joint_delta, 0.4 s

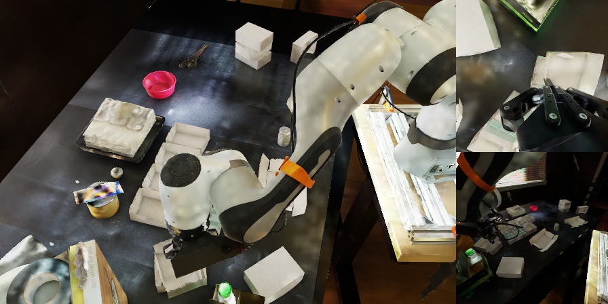R joints 32 50 -7 -80 6 129 93, 656 325 75, 0 0 -100, 93 36 0, 2. Camera 580 717 916, -1 -65 -76, -100 1 0

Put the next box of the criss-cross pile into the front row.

R504476494494497481502498
